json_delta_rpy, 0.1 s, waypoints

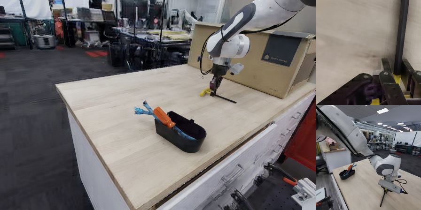R 611 -237 13, 0 -1 -100, -29 96 -1, 19. Camera 104 560 393, 68 -55 -48, -59 -80 8

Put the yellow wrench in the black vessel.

{"arm": {"position": {"x": 0.2, "y": 2.0, "z": 1.0}, "rotation": {"roll": 0.0, "pitch": -0.3, "yaw": -0.1}, "grip": 0.00}}
